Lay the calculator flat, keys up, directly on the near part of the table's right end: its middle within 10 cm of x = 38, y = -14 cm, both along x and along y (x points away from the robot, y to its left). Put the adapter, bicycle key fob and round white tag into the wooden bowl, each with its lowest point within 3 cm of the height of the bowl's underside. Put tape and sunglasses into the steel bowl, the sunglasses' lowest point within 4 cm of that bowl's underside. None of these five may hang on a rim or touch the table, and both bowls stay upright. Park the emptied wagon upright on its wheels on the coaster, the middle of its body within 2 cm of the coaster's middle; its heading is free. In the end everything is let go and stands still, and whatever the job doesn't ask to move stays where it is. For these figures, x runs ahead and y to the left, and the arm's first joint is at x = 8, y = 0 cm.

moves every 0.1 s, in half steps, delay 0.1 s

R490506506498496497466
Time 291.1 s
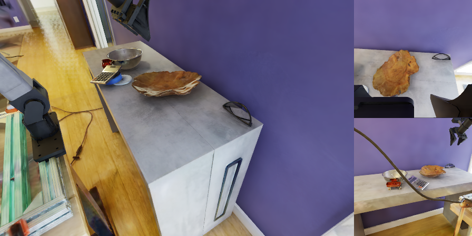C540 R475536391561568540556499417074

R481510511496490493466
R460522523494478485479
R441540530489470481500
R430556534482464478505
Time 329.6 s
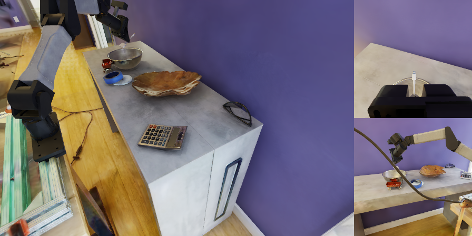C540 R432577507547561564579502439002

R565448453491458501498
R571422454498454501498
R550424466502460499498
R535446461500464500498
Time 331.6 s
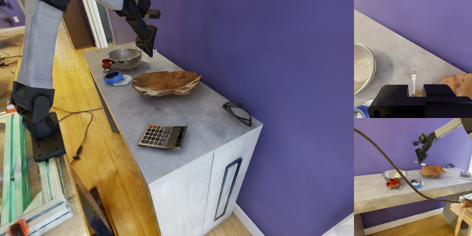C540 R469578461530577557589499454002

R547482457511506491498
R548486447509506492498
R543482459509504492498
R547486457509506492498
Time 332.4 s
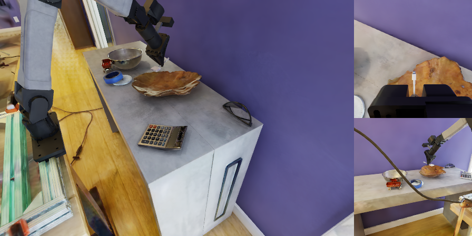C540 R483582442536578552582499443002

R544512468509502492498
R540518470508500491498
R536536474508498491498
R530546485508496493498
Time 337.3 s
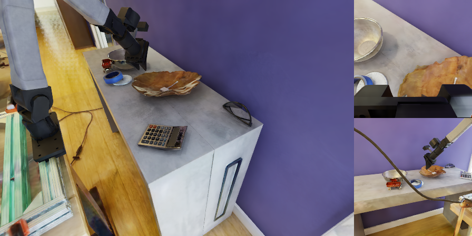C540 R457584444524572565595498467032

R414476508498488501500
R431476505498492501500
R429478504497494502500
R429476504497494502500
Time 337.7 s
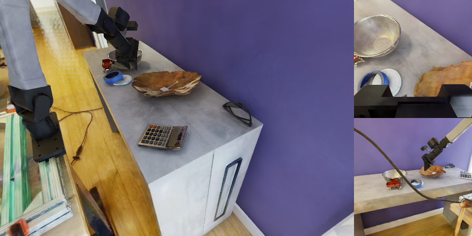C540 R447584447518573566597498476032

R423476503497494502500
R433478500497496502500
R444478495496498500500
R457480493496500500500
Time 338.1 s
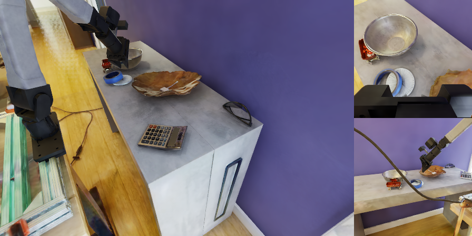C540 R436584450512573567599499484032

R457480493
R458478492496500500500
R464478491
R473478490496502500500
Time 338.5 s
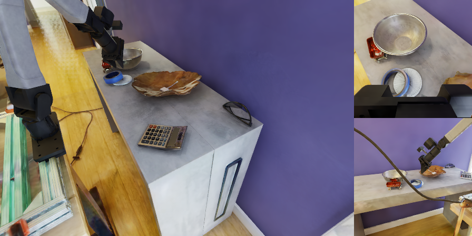C540 R429585451508574567599499488032

R478478490
R479476491
R477476492497504499500
R477476492
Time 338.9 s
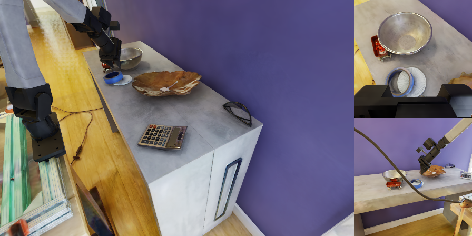C540 R427585451507574566599500490032

R482476492
R491474492
R495476491499506498500
R497474490499506498500
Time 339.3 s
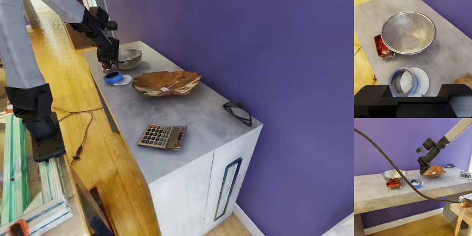C540 R424585452506575566600500491032

R497474490499506498500
R497474490499506498500
R498476492
R498482497
R501492497
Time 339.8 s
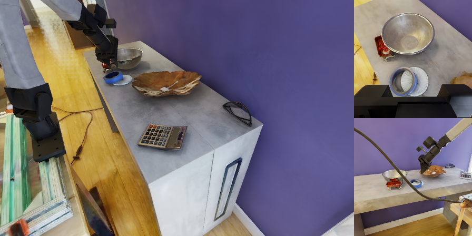C540 R424582451508575566599499489032

hold
hold
R500498504
R500498504
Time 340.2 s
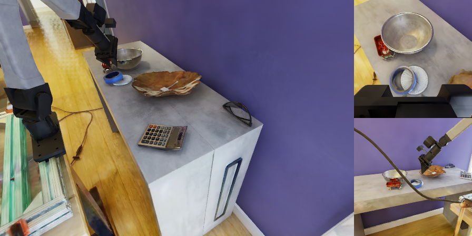C540 R424582450509575565599499488032

R500498504
R500498504
R500498504
R500498504
R500498504
R500498504
R503504512502500496500
R505510520503500494500
R510524541505500485500
R514538559509502479500
R517556569508502474500
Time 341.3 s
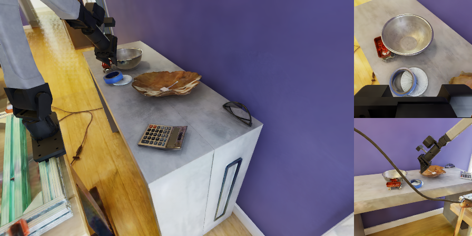C540 R424583454512574567599495487032

R520560562507502473500
R523546551507502475500
R524538542506500478500
R520534535504500484500
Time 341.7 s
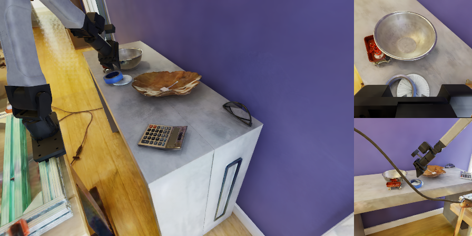C540 R425590459518572566598487487032

R515538526502500487500
R510536517499498491500
R507536508498498492500
R506534506496496493500
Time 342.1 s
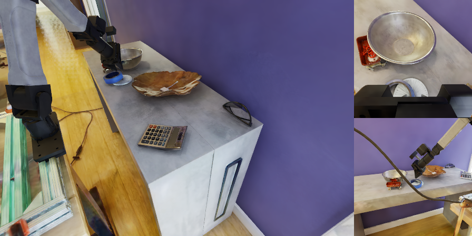C540 R426593462522571567597483485032

R505534504497496495500
R504540502495496496500
R503542501495496496500
R503542501494496497500
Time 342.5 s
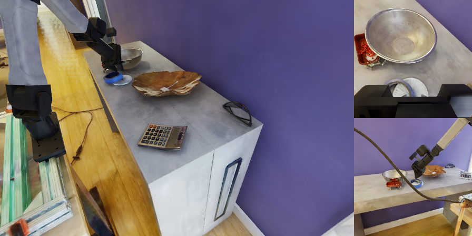C540 R426595462523572566597482486032

R503536501495496496500
R504530502497496495500
R504524502
R504524502
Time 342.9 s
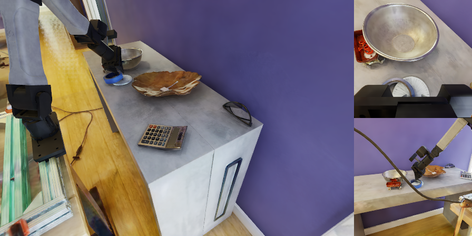C540 R426596461523572565597482486032

R504524502
R502524503
R503522501
R500514500
R501504502
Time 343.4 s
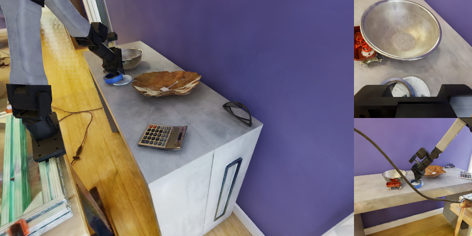C540 R427599462523573565597481488032

hold
hold
hold
R500502496
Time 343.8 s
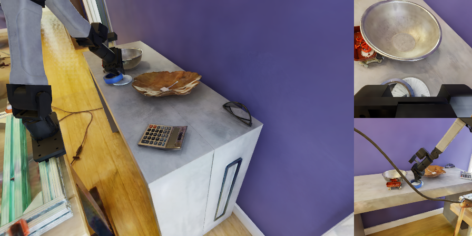C540 R427599462523572565597480488032

R500502496
R500502496
R500502496
R501502497
hold
R501502497498502501467
R498502497498502501467
R498502497498502501481
R498502497499502503491
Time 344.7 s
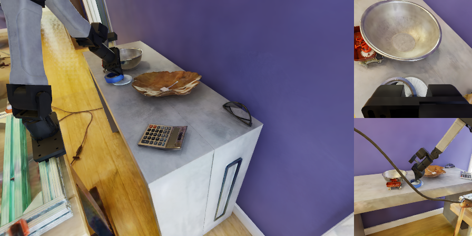C540 R427599462523572565597480488009

R498502497498500501491
R498502497498500501491
R500494500501500502491
R499486503
R500468507507500500491
R500448512512500500491
R502420515513500499491
R503390517516500500491
R503358517518500499491
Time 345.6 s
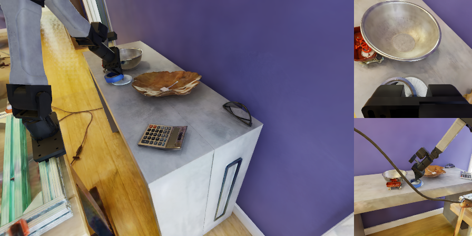C540 R427596462523572566597480488009

R504336519518500499491
R503368517513500499491
R501412509509500499491
R500458496
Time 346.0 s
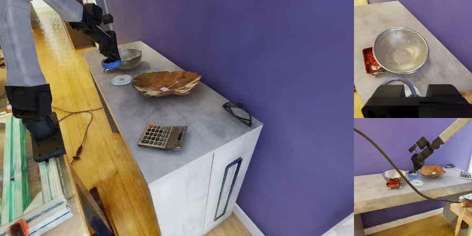C540 R427578466524565572597480486009

R499482487
R499480491
R500476496
R500472500
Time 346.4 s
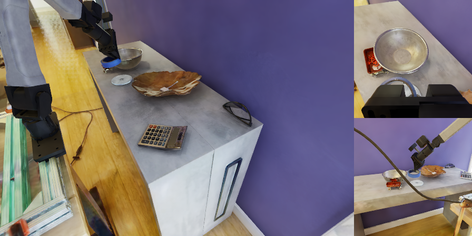C540 R427579464524568569597480487009

R502472503
R501474506507500500491
R501482506
R500492504
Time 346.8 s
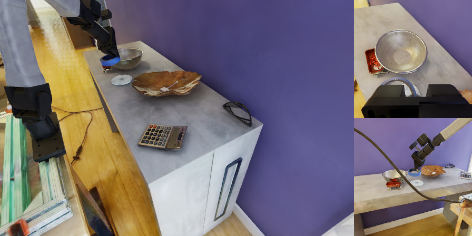C540 R427576464524567570597480486009

R502498503
R502500503
R502500503
R500500504
R500500504
R500500504
R502500503
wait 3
R501496513
R505490525498502501491
R509484548
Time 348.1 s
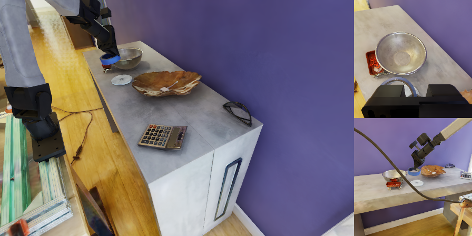C540 R427573466524565572597480485009

R514496559489504502491
R515526561480506502491
R513552555474506503491
R513564539471506503491
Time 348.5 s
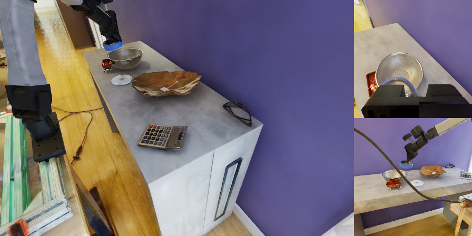C540 R430563483525559576597481483009

R515568538473508502491
R515564542475508501491
R515562533477508500491
R516568535477508500491
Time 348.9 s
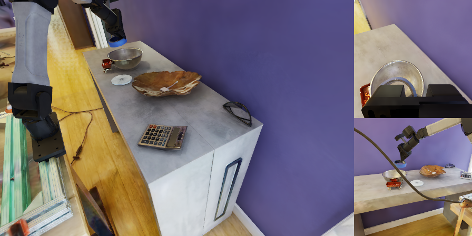C540 R432563495527561575596481481009

R514578536475508501491
R513592539476506502491
R512608528476506502491
R506636506471504503491
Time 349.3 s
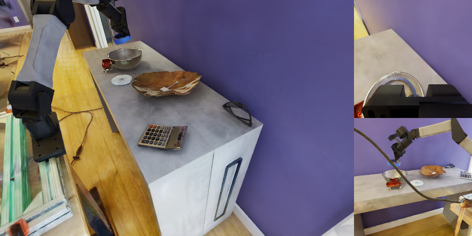C540 R435564505529560575596481479009

R504646495471504503491
R503630485473504502491
R502618480475504501491
R501602481479502500491
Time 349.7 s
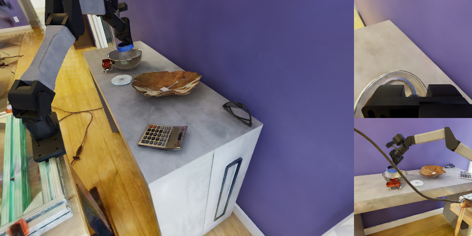C540 R435577508529565571596480479009

R501582486484502500491
R500582484484502500491
R500584484484502500491
R499586482484502500491
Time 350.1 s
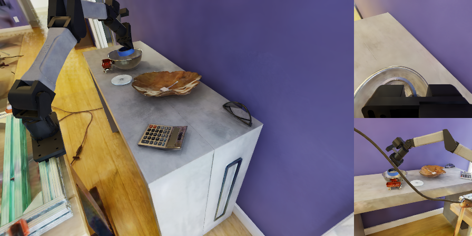C540 R435583507529567568596480479009

R501584481484502500491
R499582482484502500491
R501582481484502500491
R501586481484502500491
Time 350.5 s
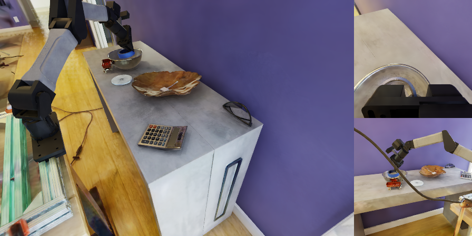C540 R435586507529569567596480480009

R501584481484502500491
R500576484486502499491
R500568484486502499491
R501560486488502500491
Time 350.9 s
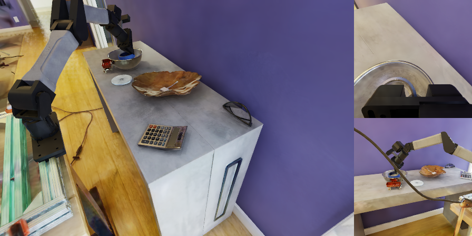C540 R435590506529570565596480480009

R501554486488500500517
R498554485488500500517
R500554484488500500516
R499552487488500500500
